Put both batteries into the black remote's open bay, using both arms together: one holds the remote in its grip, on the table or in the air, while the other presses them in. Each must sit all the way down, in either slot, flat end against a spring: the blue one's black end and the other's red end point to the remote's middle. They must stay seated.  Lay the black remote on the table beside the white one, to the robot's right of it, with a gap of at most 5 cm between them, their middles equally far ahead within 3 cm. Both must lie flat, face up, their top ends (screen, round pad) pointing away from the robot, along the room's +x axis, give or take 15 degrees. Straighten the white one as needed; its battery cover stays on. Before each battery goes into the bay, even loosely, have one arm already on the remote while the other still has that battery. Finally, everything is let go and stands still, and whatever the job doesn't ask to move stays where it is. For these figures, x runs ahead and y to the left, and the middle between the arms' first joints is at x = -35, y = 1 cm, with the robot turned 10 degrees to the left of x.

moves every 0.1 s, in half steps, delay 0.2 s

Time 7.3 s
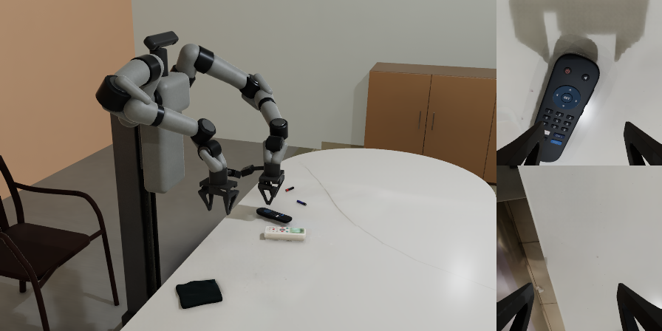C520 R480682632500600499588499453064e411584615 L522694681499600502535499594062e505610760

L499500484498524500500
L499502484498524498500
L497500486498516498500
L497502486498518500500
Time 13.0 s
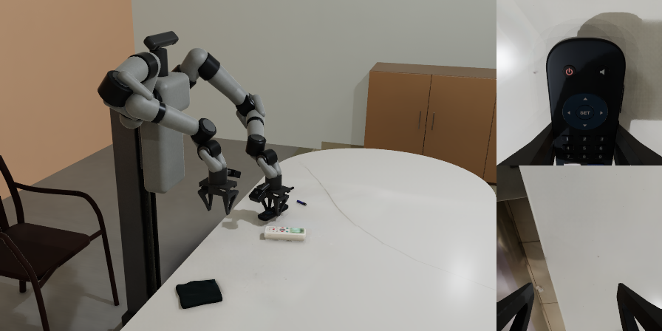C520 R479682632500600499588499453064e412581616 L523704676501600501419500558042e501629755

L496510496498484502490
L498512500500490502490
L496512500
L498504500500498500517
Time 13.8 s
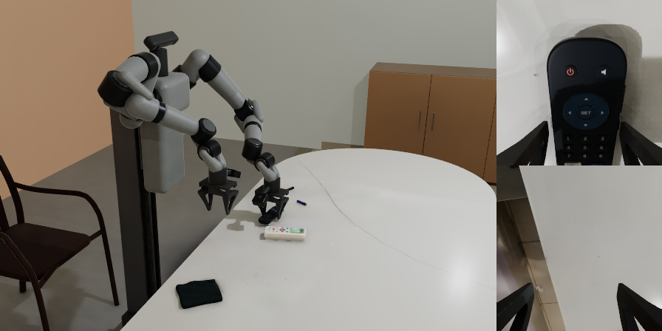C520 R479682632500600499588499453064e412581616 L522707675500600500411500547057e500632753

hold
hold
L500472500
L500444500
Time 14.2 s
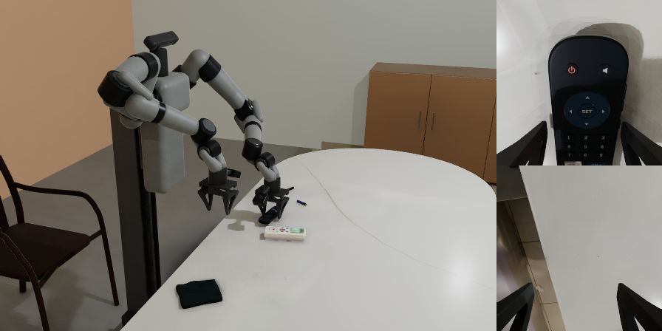C520 R479682632500600499588499453064e412581616 L523707675500600500411500546057e501631754

L509440523496508502500
L521456555494512506500
L524478569498508506500
L524488573500506504469
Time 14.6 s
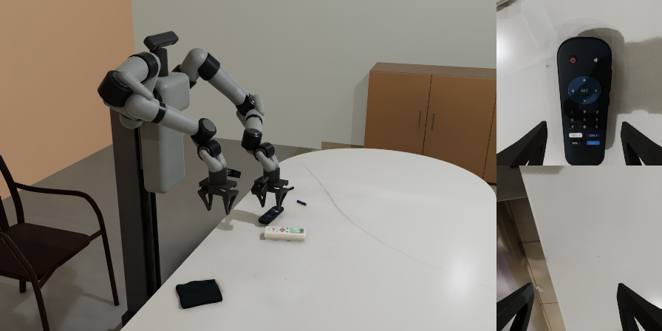C520 R479682632500600499588499453064e412581616 L523696677498600495414501551057e502627759

L520486569496508506469
L524486567494508504482
R521506521 L526498577498506504500
R540510542 L522502577498506504500
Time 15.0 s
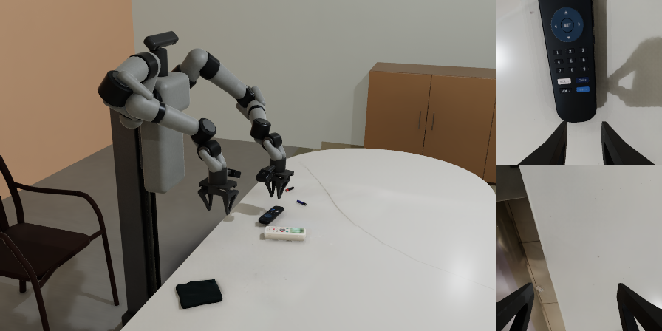C520 R479682632500600499588499453064e414582616 L528692690495600492416500555024e500622773

R549512553 L522498569496506504500
R545514553 L522500569496506502500
R545514551 L520502567498506502500
R551512555 L518502569498506504500
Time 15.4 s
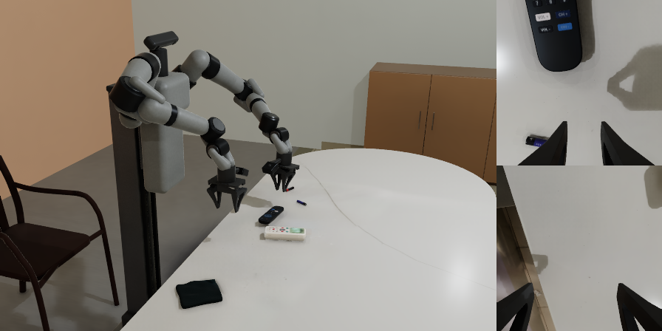C520 R489684642501600499588499453064e425587616 L533692705492599490419499559026e496617786

R534510538 L515500547
R532510540 L517504549498502502500
R538510542 L515506553496506502500
R551510557 L522508571498504502500
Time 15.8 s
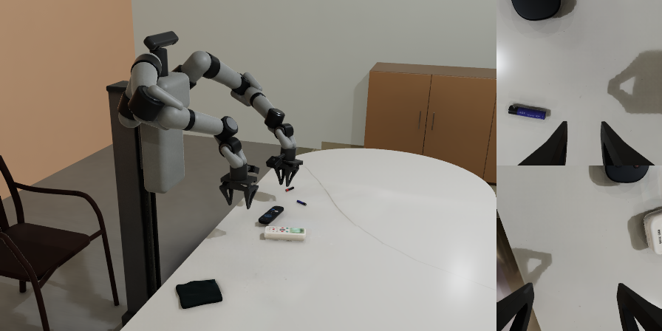C520 R497685650501600499588499453064e436593617 L536692714489599487422500562026e493613793

R533508544 L517506555
R530510540502498502500 L515506549498504504500
R540510542 L517508551494508504500
R551510557 L524512569496506502500
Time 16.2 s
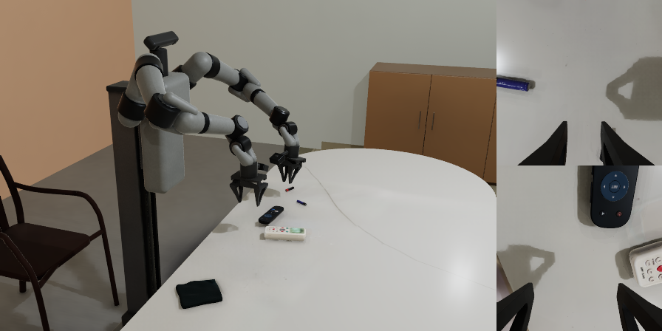C520 R506687659501600499589499454064e446599621 L539693724487598485424500565026e490611797

R531508546 L515510555
R527512543 L513514545496506504500
R536514542 L515518545492512506500
R545514553 L519524557494508506500
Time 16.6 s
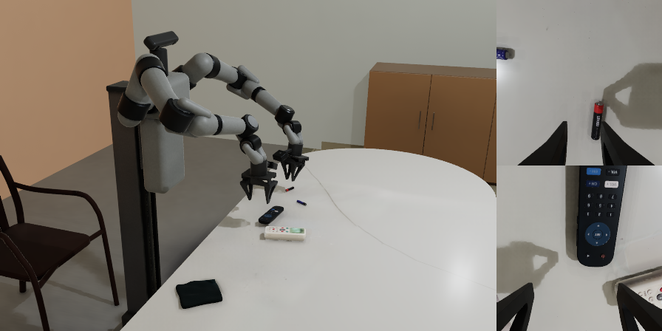C520 R512689666501600499589499454064e454603626 L542695733485597484427500568026e489610799

R531508546 L508520540496506504500
R522514533 L501508518
R519518523e528508528 L498500504
R517518523e526506529
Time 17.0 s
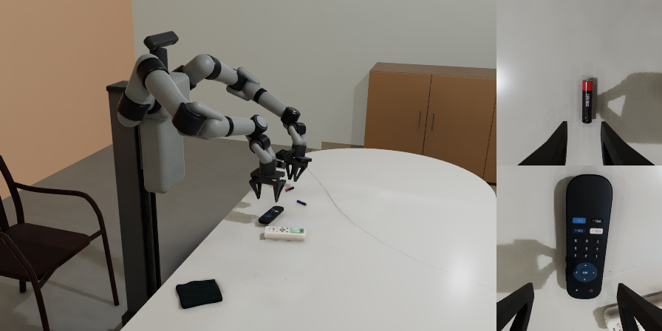C520 R520691675501600500589499455064e461607632 L545699741481597482429500571026e489611799

R515514525
R517508519
R513508515
R509506512
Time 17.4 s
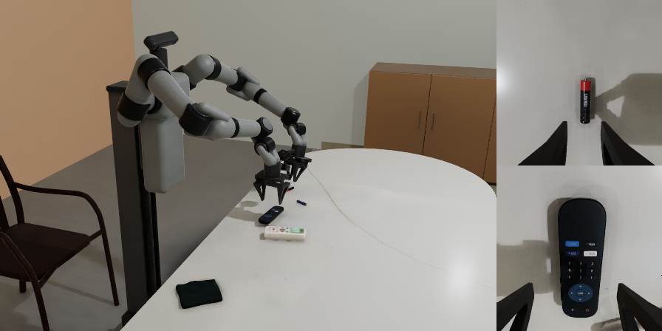C520 R523694678500600500589500454064e464608636 L545699741481597482429500571026e488611799

R507508512
R507508510
R507508510
R507508512
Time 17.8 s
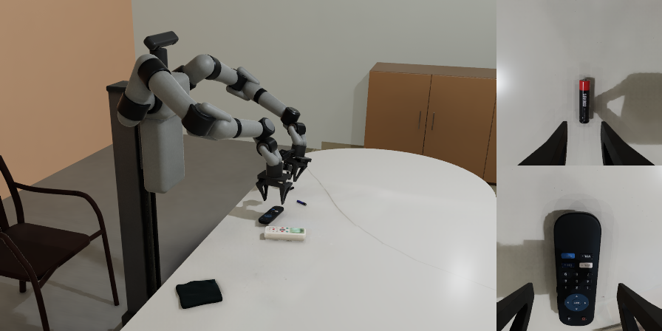C520 R525695680500600499589499454064e466609638 L544699741481596482430500571026e488611800

R505506512
R500504508e506494508
R498504504e504494506
hold
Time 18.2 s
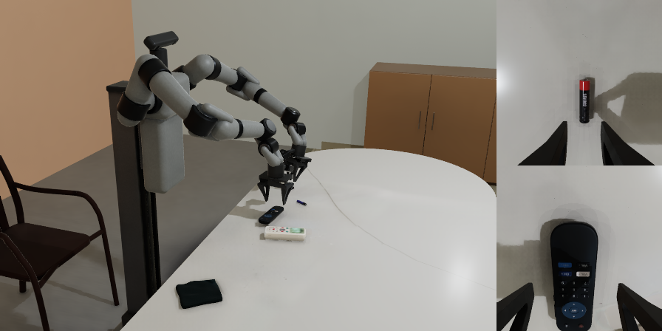C520 R526696681500600500589500454064e467609640 L544699741481596482430500571026e488611800

R504498500
R504498500
hold
R504512502 L500516500
R506524502 L498532500
R504530504500502500500 L496538500
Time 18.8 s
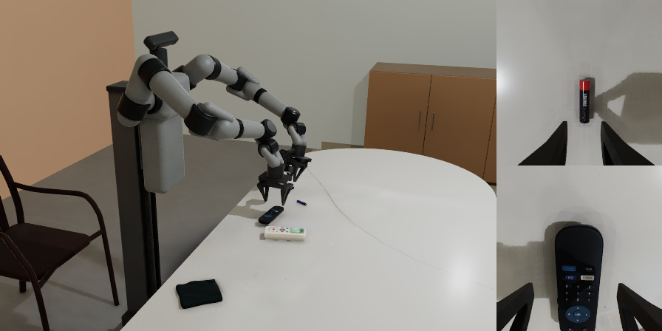C520 R526696681500600500589500454064e467610640 L545699741482596481430501571026e488612799

R496534506 L494536496
R496532506 L498528496
R496526504 L498524498
R496524502 L498518500
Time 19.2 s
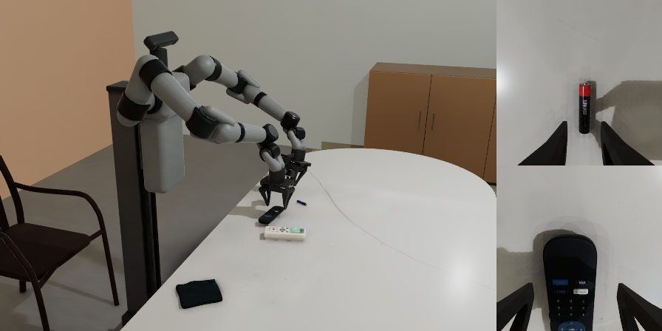C520 R527702682500600500588499453064e468612642 L544705741481596481429500571026e489615799

R496522502 L498512498
R496518502 L500510500
R494516504 L500510500
R494512502500500502463 L500510500502500502475
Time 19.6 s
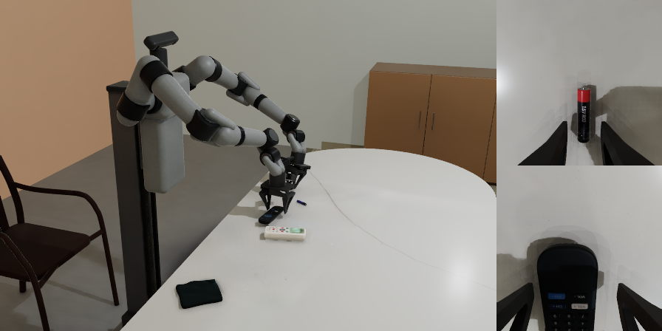C520 R527704682500600500588500453064e468614643 L544706741481596481430500571026e489616798

R496508502500500502463 L500506498502500502475
R496506502500500500477 L498504498500502500488
R496506502500498500486 L498504502502502500493
R496506502500500500486 L498504502502500500493
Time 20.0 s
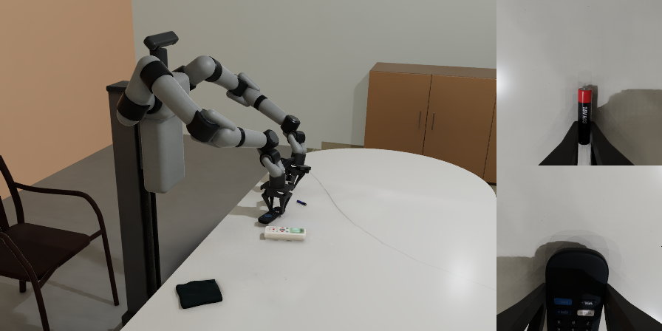C520 R527705682500600499588499453043e468615643 L544707741481596481430501571009e489616798

R494506502500500502486 L498504502502500500493
R494486502 L500482502
R494464502 L500458502
R498454502516506503490 L500448496500508498493
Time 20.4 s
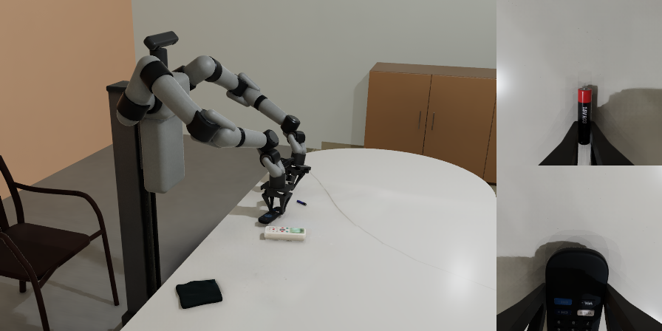C520 R527705682500600499588499453043e468614642 L544707741481596481430500571009e489615798

R502454498530514506490 L502450496498514494493
R503458490535516508490 L495452486496518494493
R498462494535516510490 L495448480496518494493
R498460502537514508490 L495444478498518494493
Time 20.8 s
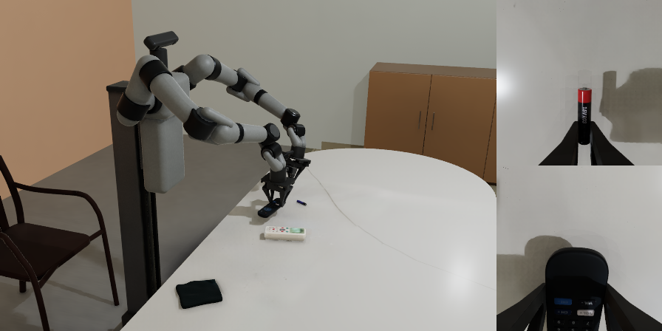C520 R527696683497598519584513447043e465612637 L544696738483597482437504578009e489610799

R500458502539514508490 L493444476498518494493
R494462500539514510490 L491444475498518494493
R496462498537514510490 L491444475498516496493
R496460500537514510490 L490444473498516496493
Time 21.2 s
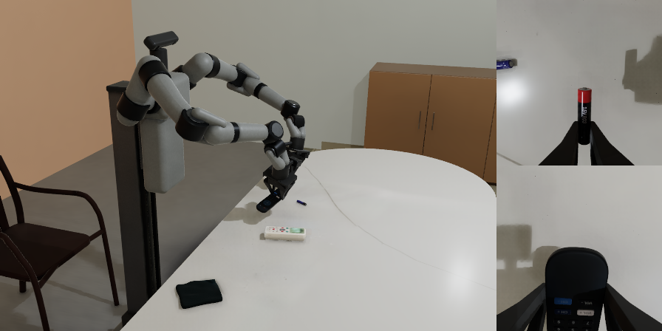C520 R528688683496591541578529445043e460611631 L543687734485597482447508584009e488606800

R496458502539512510490 L490446471498516496493
R494456500539512510490 L490446471496516496493
R494458498539512510490 L490446469496514494493
R496458498539512508490 L490444469498514494493
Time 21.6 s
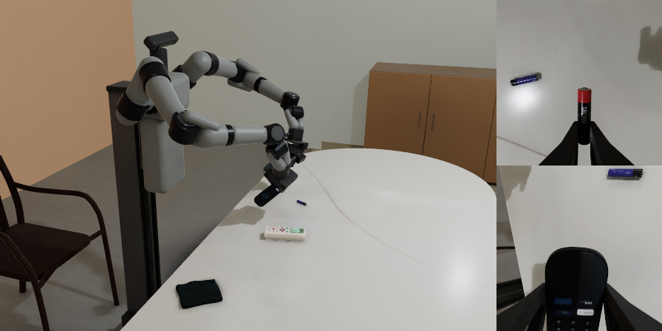C520 R528680684495577564571548448043e455612626 L541677728486597482456510589009e489602800

R496456498539510508490 L492444468498514496493
R496456496541510508490 L492444466498514496493
R496454496541510510490 L490446463496514496493
R496458492539510510490 L488444459496516496493
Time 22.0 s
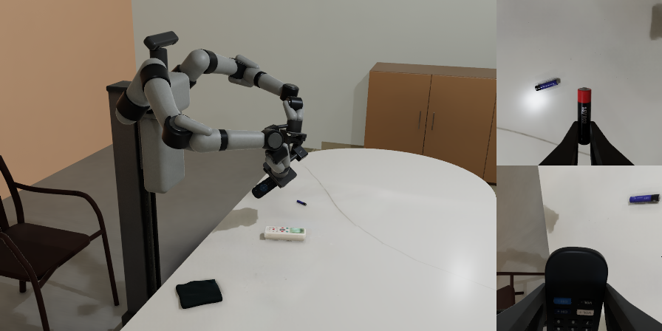C520 R527671684497556582565564459043e451614623 L540667723488598482464512593009e489599799

R495458490539510508490 L490446463498516494493
R495456490541508508490 L488446461496516494493
R495456490541508510490 L486446459496514496493
R495456490541508508490 L488446461498514496493
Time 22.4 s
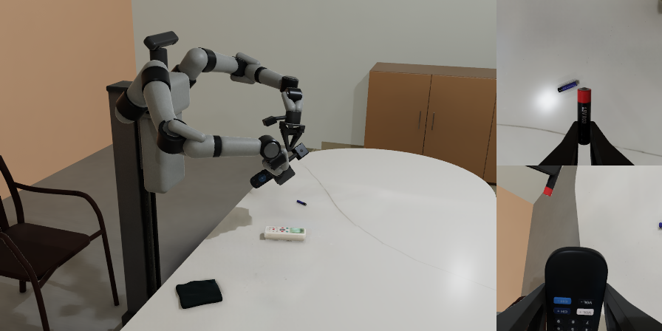C520 R526662684499532595558577475043e448617621 L538657716489598481474515595009e491597797

R495456490541506508490 L486446459496516496493
R495458488541506508490 L486446459496516496493
R495458488541506508490 L486448461498514496492e509470477
R495458486540506506490 L486448459498516494492e509466475
